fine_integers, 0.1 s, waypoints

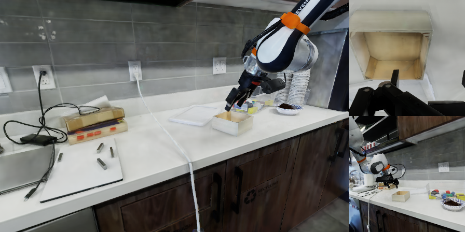R 563 91 118, 44 11 -89, -24 97 0, 88. Camera 48 620 327, 85 -42 -32, -45 -89 -3
56329,9064,11812,-3230,26556,787,8787

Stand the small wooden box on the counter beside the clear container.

54509,9000,13509,-2909,26578,765,8803
